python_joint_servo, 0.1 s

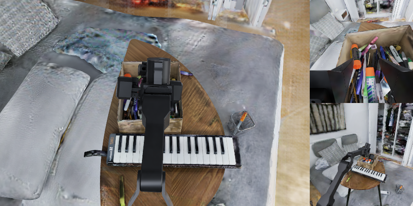R joints 5 144 132 -28 -15 5, 660 97 130, 72 31 -62, 21 -95 -23, 50. Camera 152 -6 802, 55 8 -83, 13 -99 -1
arm.servo_j([0.080, 2.511, 2.300, -0.485, -0.256, 0.089])
arm.gripper.move(0.050)

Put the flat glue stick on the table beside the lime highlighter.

arm.servo_j([0.078, 2.526, 2.299, -0.480, -0.260, 0.081])
arm.gripper.move(0.027)
